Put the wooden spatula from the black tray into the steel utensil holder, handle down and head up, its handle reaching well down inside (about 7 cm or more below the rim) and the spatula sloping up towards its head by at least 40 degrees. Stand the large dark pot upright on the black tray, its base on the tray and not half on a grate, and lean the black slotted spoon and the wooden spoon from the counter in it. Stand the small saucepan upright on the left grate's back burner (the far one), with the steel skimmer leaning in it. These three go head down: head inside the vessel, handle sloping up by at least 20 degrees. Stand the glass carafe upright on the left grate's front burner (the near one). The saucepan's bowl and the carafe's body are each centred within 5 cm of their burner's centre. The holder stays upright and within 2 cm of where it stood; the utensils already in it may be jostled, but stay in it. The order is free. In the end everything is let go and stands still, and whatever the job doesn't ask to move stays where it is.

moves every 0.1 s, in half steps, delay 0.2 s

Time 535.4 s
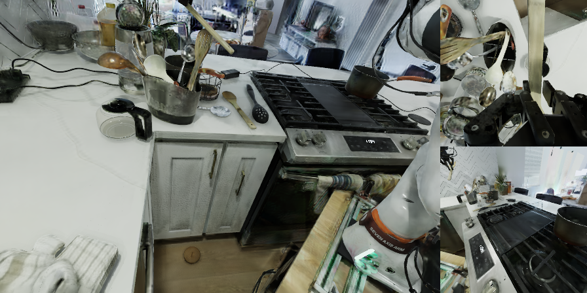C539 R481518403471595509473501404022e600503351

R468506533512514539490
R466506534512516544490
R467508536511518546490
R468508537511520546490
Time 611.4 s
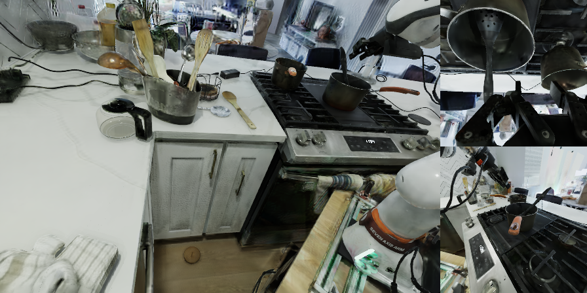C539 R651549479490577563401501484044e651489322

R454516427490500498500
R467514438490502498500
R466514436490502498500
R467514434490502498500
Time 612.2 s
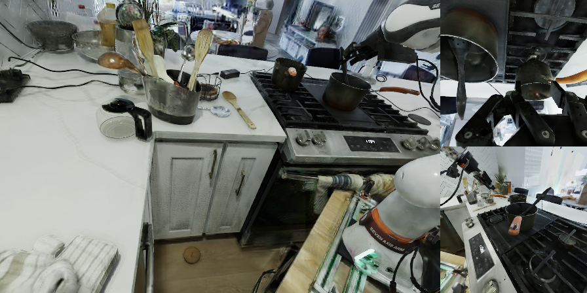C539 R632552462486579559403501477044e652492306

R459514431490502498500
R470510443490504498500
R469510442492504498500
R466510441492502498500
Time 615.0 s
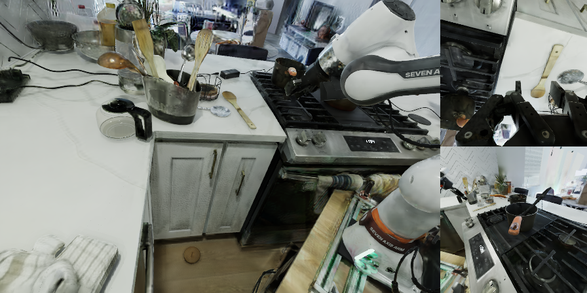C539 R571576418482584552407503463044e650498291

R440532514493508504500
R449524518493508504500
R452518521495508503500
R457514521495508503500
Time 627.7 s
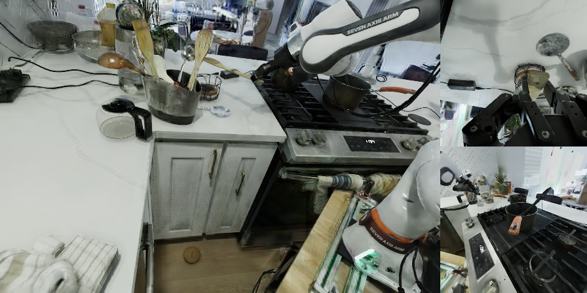C539 R543574450454578542432499427025e639489337

R434512619497492490490
R434514619497492490490
R435514621498494488490
R435516621498494488490
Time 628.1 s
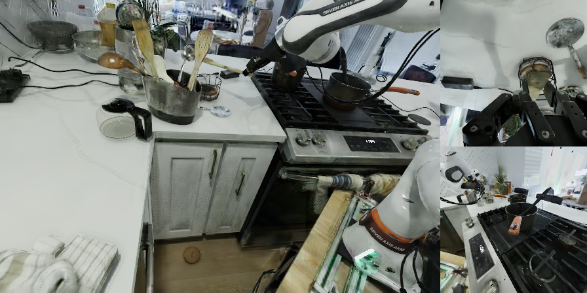C539 R536574463455581538434499425025e628491345

R438516621498494488490
R440520622494494485490
R440526622491494482490
R443526614491494482490
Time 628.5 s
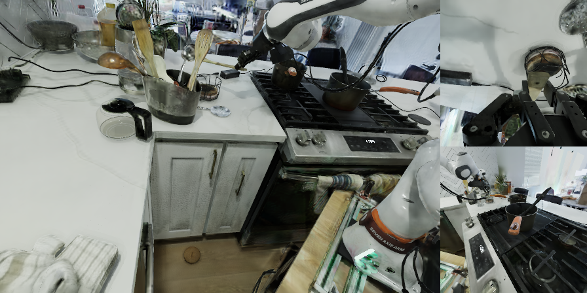C539 R529574475459584534436499423025e616496355

R438534614488496477490
R436542613483498473490
R443540601487500475490
R446548599489502474490
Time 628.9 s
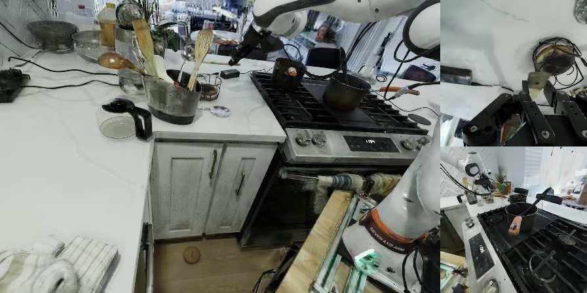C539 R523575485465590525439498421025e606506366

R452556593489504472490
R463560579491504475490
R470562568497506481490
R474552554501504486490
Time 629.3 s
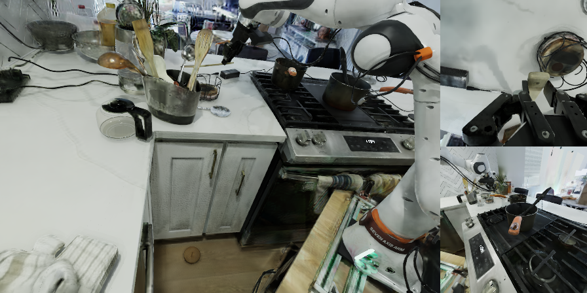C539 R518580493474595517439497420025e598520377

R484550538502504490490
R492538523502504492490
R499532512503506494490
R504526500502506495490
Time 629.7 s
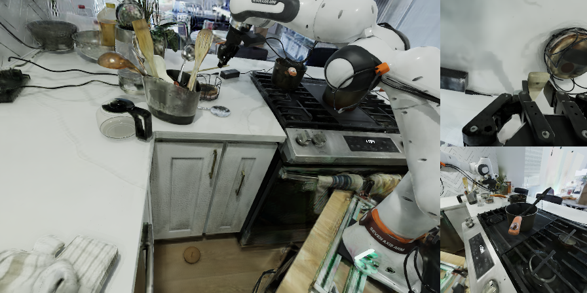C539 R515584496477596516440499420025e595529383

R507524492502506495490
R509524484502506495490
R512526476502504495490
R514526470502504495490
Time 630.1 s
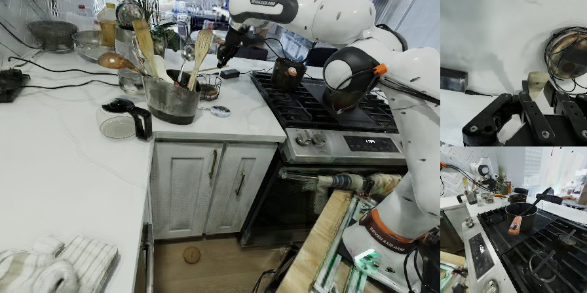C539 R515584495477596516439499421025e595528382

R514526467502504495490
R517524468502504495490
R518524470503504494490
R519524476505504497490
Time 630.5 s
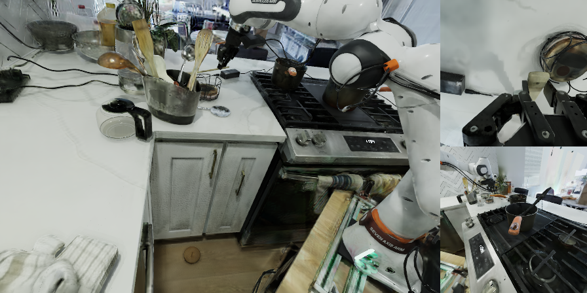C539 R516584491478596516439499421025e596523379

R518522483506504499490
R522510486513504507490
R523496488518504513490
R525488487519502515490
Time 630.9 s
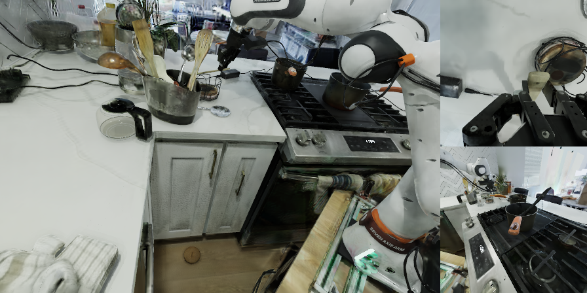C539 R517584489476596517438499421025e597518375

R525486480516500514490
R520496478510500510490
R513506482506498506490
R507514487
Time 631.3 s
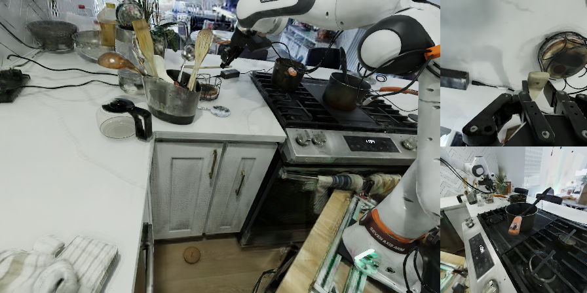C539 R519580488470592525437501422025e600512370

R501518493
R496520497
R496518500
R496516500
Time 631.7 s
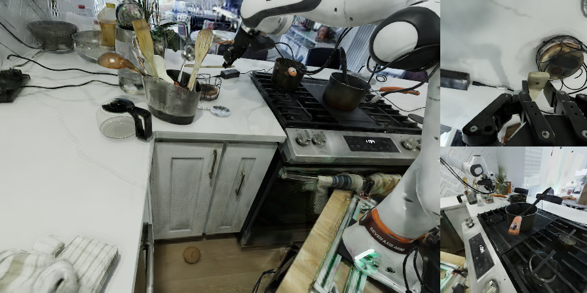C539 R521580487469592525437500422025e602509368

R498508501
hold
hold
R499496503
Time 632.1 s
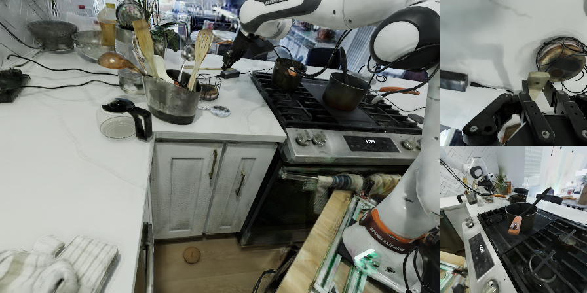C539 R520582487469591526438501422025e602509368

hold
hold
hold
hold
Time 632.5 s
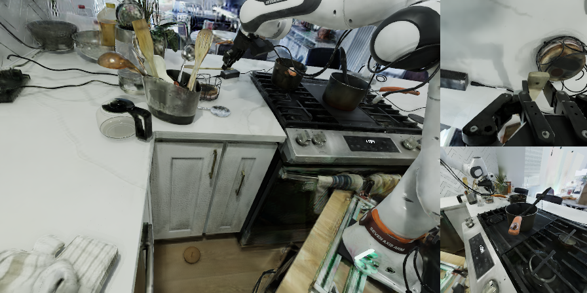C539 R520582487468591526438501422025e603508367

R507494496500502500490
R512486493
R531466481503506501490
R549450472503510501490
R572428457503516501490
R592410442503520501490
R604400431503522501490
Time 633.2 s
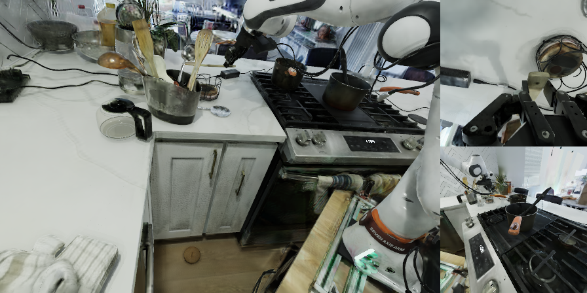C539 R524576485467590528436501423025e607504364

R612398425503524501490
R620408423500526500490
R627418424500526500490
R623442433496524497490
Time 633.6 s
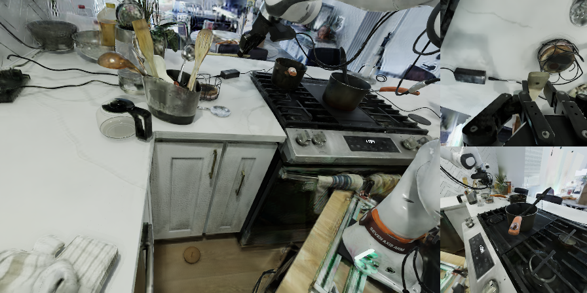C539 R537560478469589533429502429025e619495354

R617460438494522497490
R610472446494522497490
R580484462495518496490
R581488469495518496490
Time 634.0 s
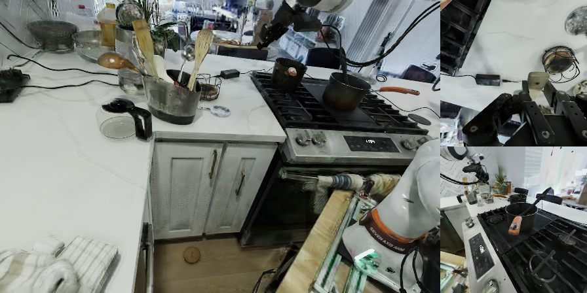C539 R553550470471589536423501436025e633490344

R587486472494518494490
R601484473494520492490
R588484478496518493490
R592480476496518493490
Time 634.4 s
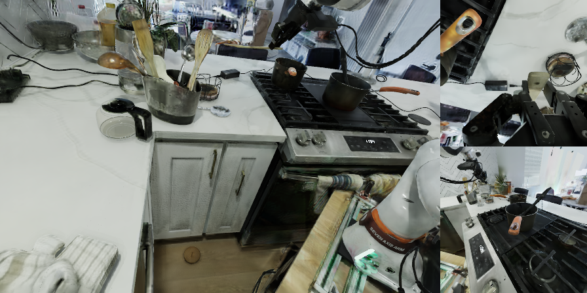C539 R565548466474590535420500441025e642489338

R594480473496520493490
R602480471494522494490
R585482477497520495490
R589480475497520495490
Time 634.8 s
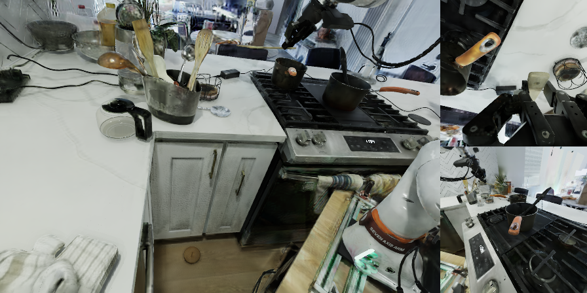C539 R574545463476590536417500445025e648488334

R592480474496520493490
R600478472496522493490
R584482478496520493490
R588480478496520493490
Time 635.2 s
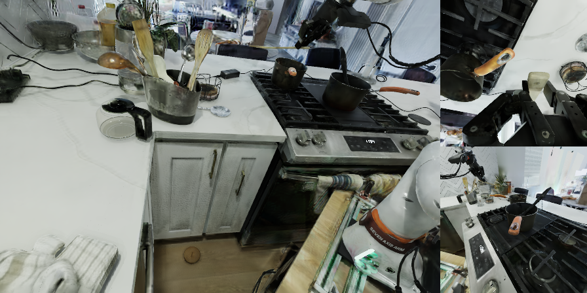C539 R585542460479591536414499450025e654489329

R593480475496520493490
R603480477495522491490
R587482481496520493490
R590482482496520493490
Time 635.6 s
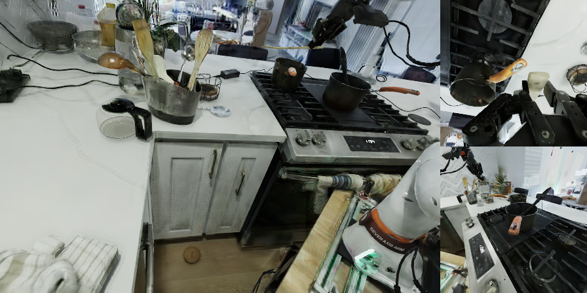C539 R596540456481592535411499454025e658490324

R594484482495522491490
R608484481494522492490
R590486486494520492490
R594486486494520492490
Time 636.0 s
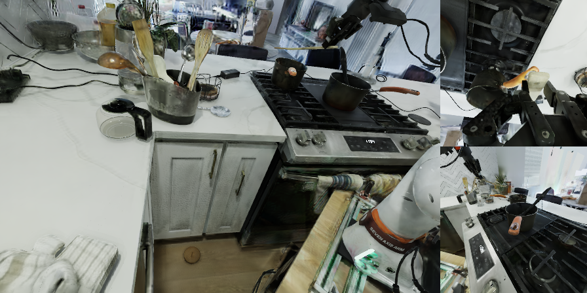C539 R609537453484593534408499460025e662491319

R600488488494520492490
R612488488494520492490
R596488492494518492490
R598486493494516492490
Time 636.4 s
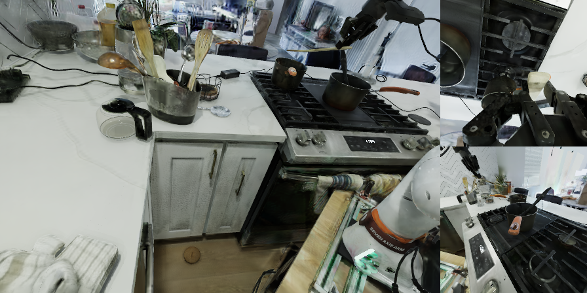C539 R619536451486594533406499465025e664492316

R602484491493516490490
R613482492491516491490
R598482498493514490490
R603478497493514490490
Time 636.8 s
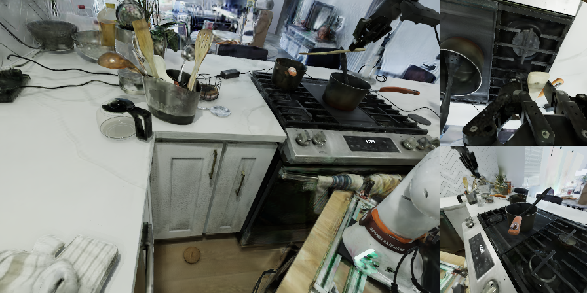C539 R630535449488595530404498471025e666493313

R606478496492514489490
R617476494490516490490
R600478497493514490490
R603478497490514490490
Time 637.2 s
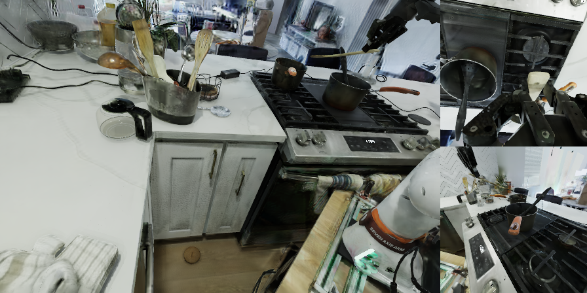C539 R643534447490596528403497475025e666494311

R606480496490514490490
R617480494487516489490
R623488505482516487490
R623496514475516486490
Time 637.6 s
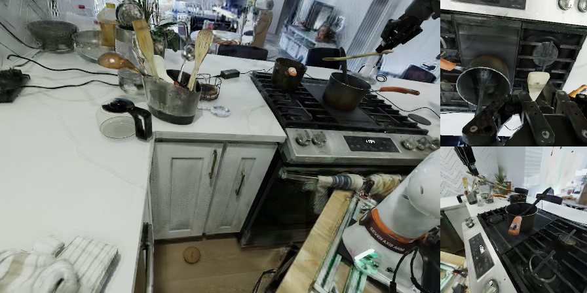C539 R653533445491596525402497479025e666494312

R601516532467514484490
R576532550461512482490
R544550565462510484490
R521560573465508485490
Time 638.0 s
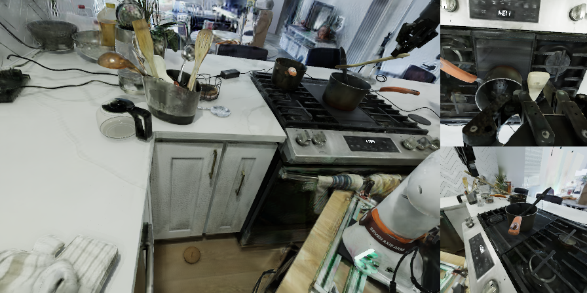C539 R667537446494599513401496483025e663492320

R515544562472508485490
R514546556479506486490
R516544551484506488490
R517536541488506490490
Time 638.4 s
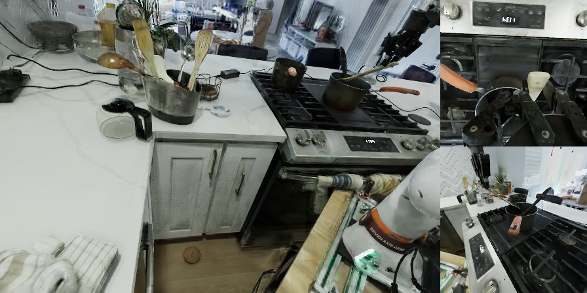C539 R667547453497600502401498484025e656489332

R517534541494506492490
R517530541496506493490
R516526539498504492490
R514524535501504493490
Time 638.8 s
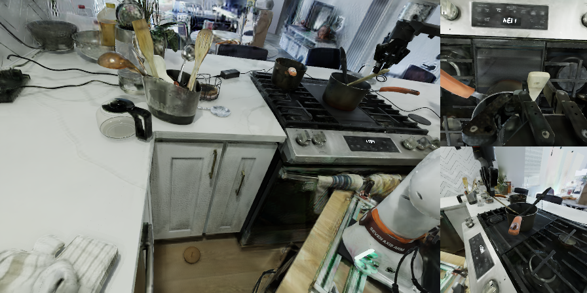C539 R667555457499600496401498485025e650489340

R513514529501504493490
R513512525502504495490
R514512522502504495490
R513514520502504495490
